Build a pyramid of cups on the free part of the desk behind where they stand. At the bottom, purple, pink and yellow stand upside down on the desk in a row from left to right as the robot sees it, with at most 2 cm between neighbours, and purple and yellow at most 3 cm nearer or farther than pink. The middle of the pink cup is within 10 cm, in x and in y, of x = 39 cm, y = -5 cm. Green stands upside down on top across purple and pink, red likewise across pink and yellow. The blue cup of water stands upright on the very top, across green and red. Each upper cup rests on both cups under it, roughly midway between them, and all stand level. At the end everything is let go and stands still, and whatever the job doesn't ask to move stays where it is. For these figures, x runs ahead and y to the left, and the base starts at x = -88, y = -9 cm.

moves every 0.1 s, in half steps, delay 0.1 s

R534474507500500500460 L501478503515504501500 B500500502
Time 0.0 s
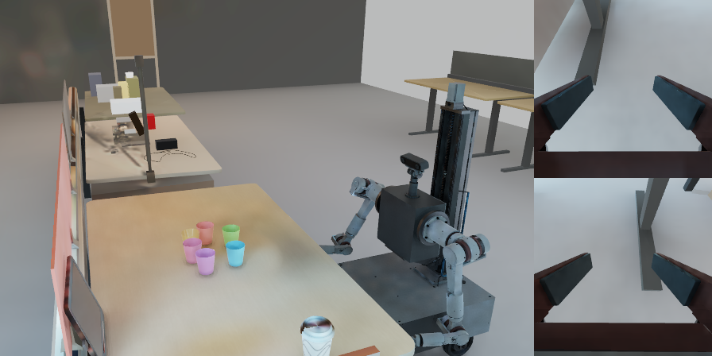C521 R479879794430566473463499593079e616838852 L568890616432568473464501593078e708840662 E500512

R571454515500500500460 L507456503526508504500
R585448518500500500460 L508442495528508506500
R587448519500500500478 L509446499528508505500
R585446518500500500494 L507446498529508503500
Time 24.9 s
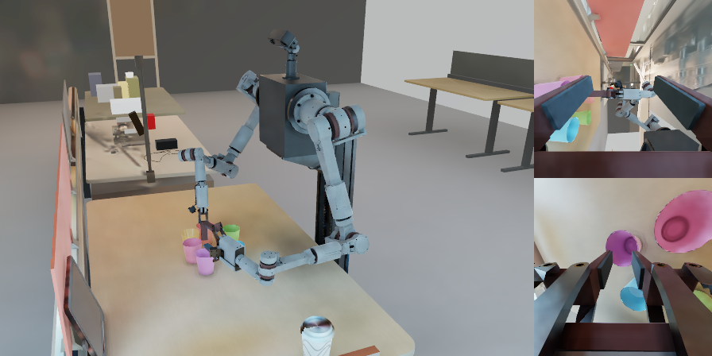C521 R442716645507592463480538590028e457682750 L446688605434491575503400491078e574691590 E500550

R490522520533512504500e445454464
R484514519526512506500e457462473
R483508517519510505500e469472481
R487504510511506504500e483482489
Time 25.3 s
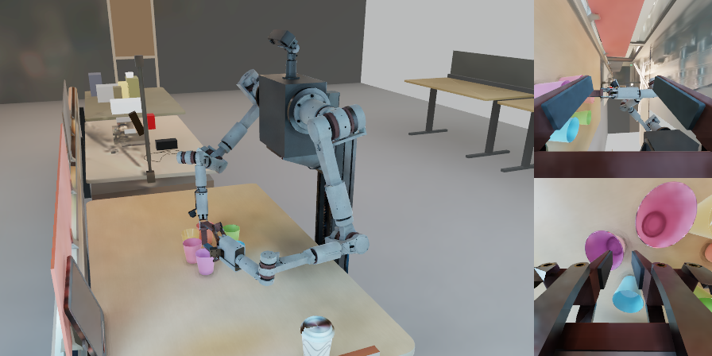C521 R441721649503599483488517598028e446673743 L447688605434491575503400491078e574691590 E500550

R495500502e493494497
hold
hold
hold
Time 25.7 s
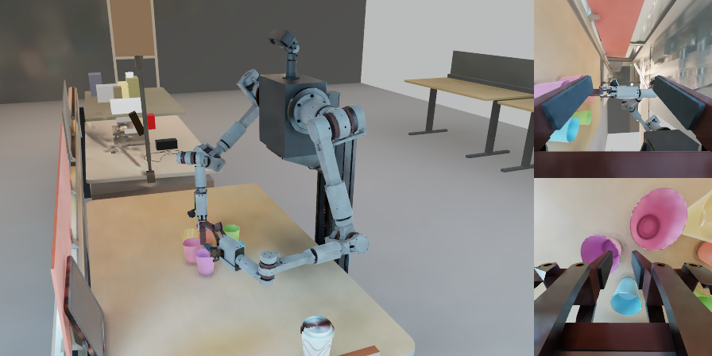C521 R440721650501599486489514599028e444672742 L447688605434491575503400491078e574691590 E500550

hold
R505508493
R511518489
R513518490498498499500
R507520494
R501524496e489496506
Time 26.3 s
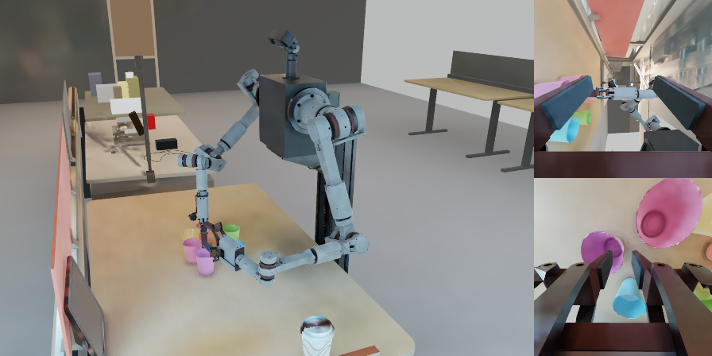C521 R441724648501599486489514598028e445672741 L447688605434491575503400491078e574691590 E500550

R501522498e485494505
R496522499
R499524497
R501520498
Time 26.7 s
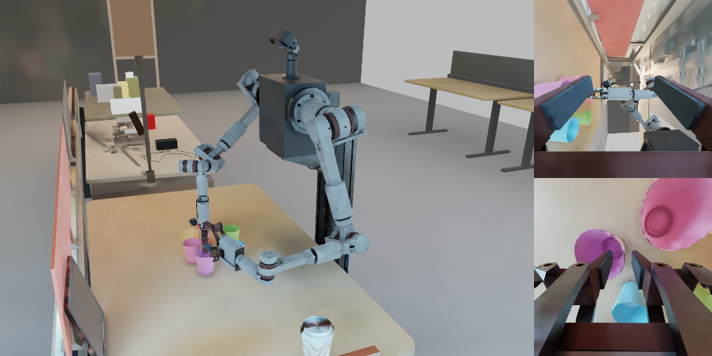C521 R442729647502599486489515598028e445672742 L447688605434491575503400491078e574691590 E500550

R501522498
R501526496
R503518499
R502504501500500500472e490494503
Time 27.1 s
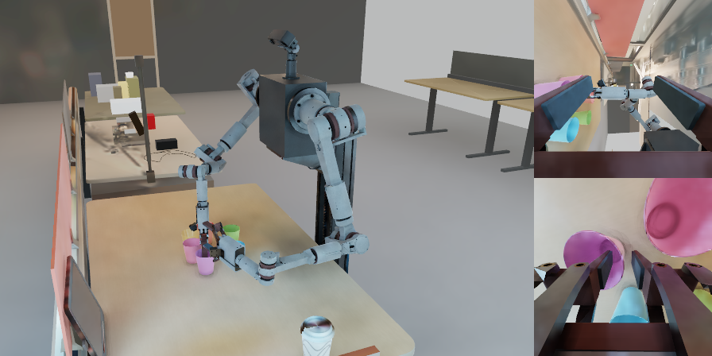C521 R441734646501599486489514598028e445673743 L447688605434491575503400491078e574691590 E500550

R500498500500500500472e489492500
R497498501502500501483
R500500500
hold
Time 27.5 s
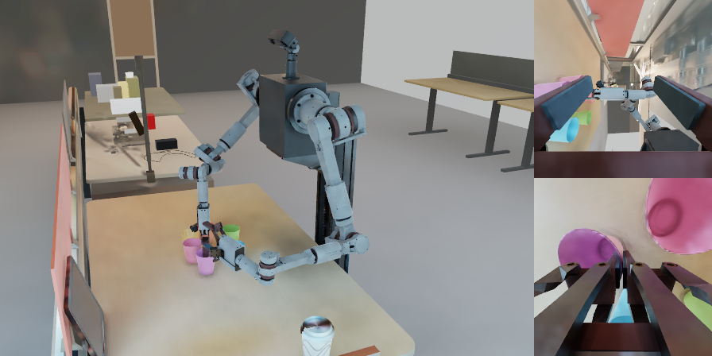C521 R442735646502599486489514598003e445672743 L447688605434491575503400491078e574691590 E500550

hold
R500488500
R498476499498500499498
R498478499
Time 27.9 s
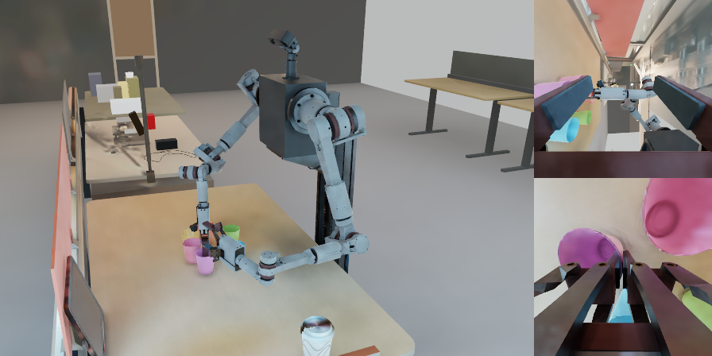C521 R442734646502599486489514598003e444672743 L447688605434491575503400491078e574691590 E500550

R498478499494500498498
R496474499489500496498
R494472500487500495498
R496480500491500496498
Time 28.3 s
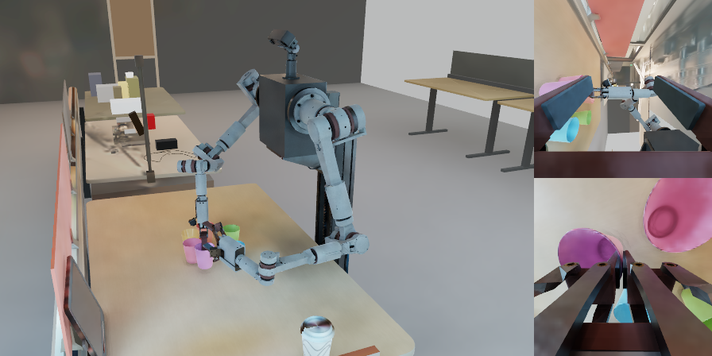C521 R441728646504598480489520597003e442673746 L447688605434491575503400491078e574691590 E500550

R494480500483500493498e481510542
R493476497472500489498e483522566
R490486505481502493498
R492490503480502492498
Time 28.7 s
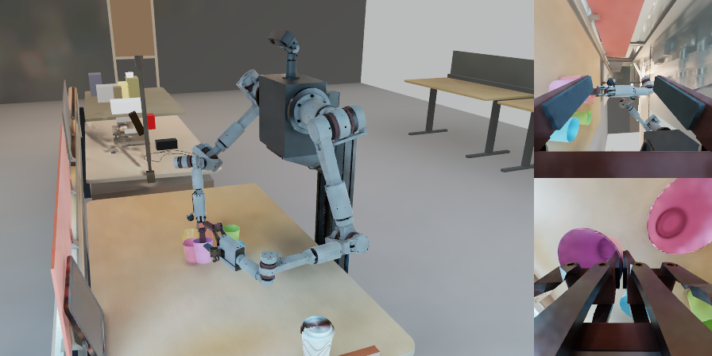C521 R440723645509594467490534593003e440676755 L447688605434491575503400491078e574691590 E500550

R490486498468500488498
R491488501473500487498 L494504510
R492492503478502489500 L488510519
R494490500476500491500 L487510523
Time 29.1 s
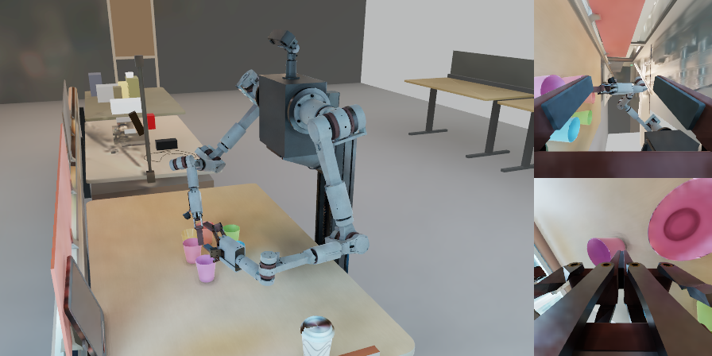C521 R438721645515586451493551586000e442681765 L447689605434492575503400492078e574691590 E500550

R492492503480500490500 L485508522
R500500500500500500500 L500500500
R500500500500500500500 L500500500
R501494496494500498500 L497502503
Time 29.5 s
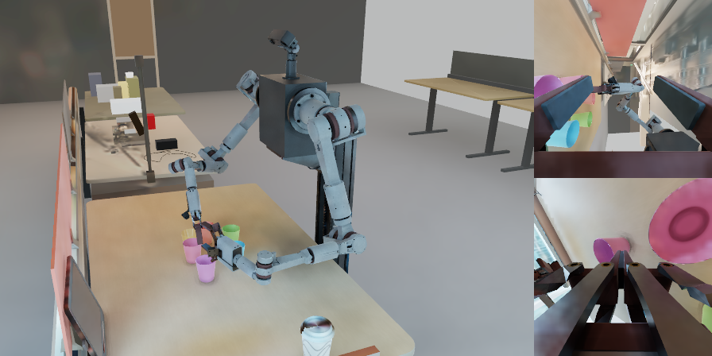C521 R438719644519579441496561579000e445684772 L444691609434491575503400491078e572691592 E500550

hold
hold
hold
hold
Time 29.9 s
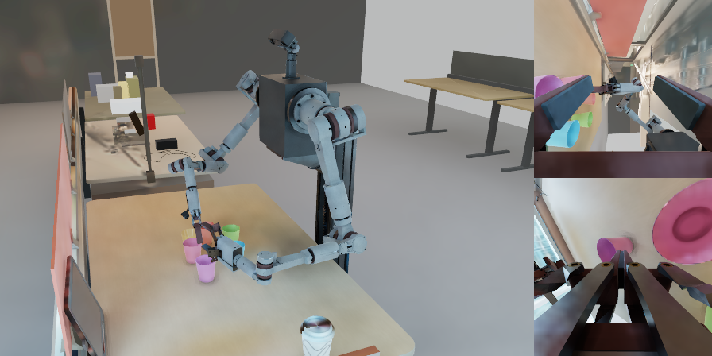C521 R437719645519578440496562579000e444684772 L444691609434491575503400491078e573691593 E500550

R502502494507498503528
R506504490517496507528
R511502483524496511522
R514504475529494513505
R513502473527494513500
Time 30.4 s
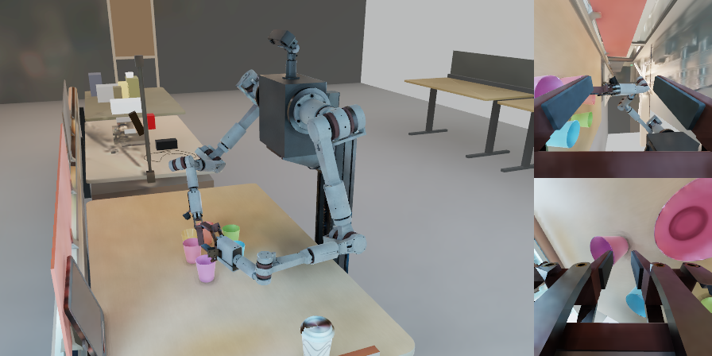C521 R439721643516586452491549587026e442680763 L444691609434491575503400491078e572691592 E500550

R511500478524496511500
R509500482520496510500
R508500484516496508500
R507500488514498508500
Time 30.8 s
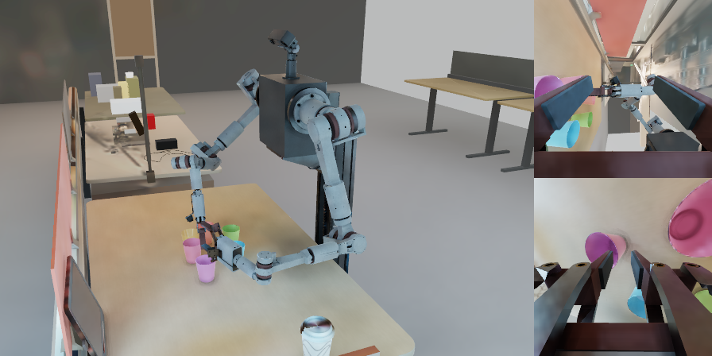C521 R441721639511594467486534593026e439672748 L444691609434491575503400491078e572691592 E500550

R507500488513498505500
R504500491511498504500
R504500491510498506500
R505500491510498506500
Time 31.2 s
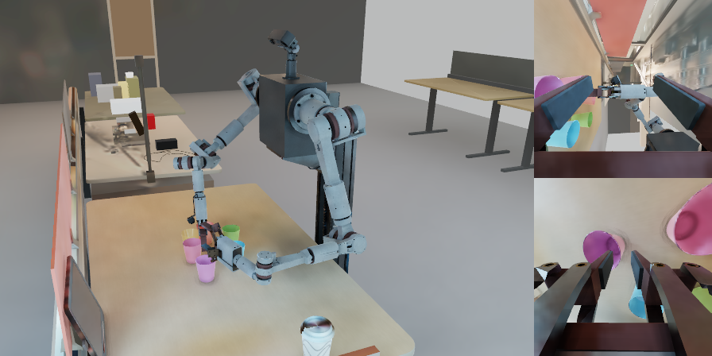C521 R442722637507597478483523596026e440667739 L444691609434491575503400491078e572691592 E500550

R505500491509498504500
R505500491509498504500
R505500493509498504500
R502500494
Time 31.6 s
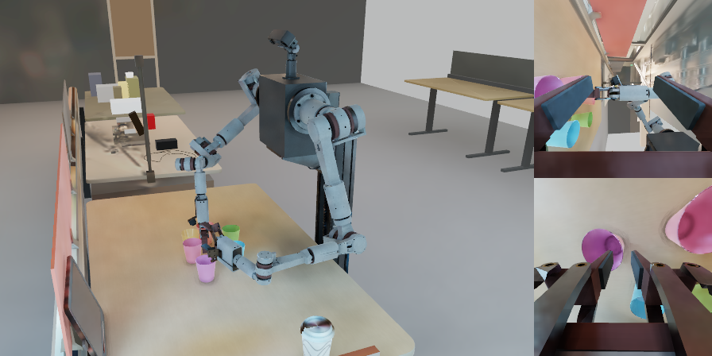C521 R443723636504599484481516597026e441663733 L444691609434491575503400491078e572691592 E500550

hold
hold
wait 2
R498510499
R494522500
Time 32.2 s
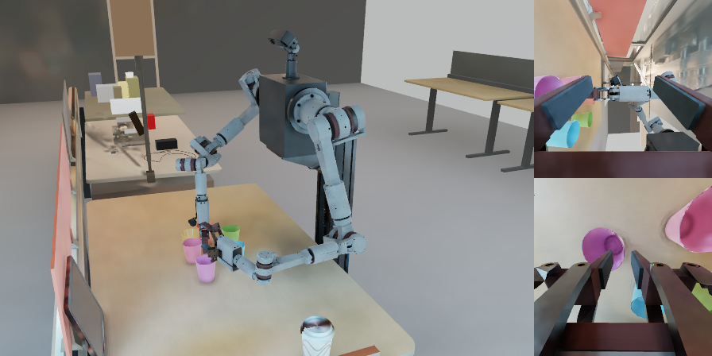C521 R443723635503599487481514597026e442661731 L444691609434491575503400491078e572691592 E500550

R496518500499502502500
R498520499
R501524496
R501516498e519510496
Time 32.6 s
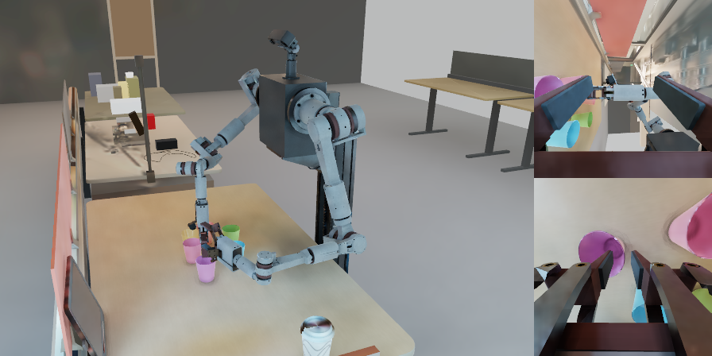C521 R443726634502599486481514597026e442662731 L444691609434491575503400491078e572691592 E500550

R501518498e520510497
R506524496
R503516499
R503516499
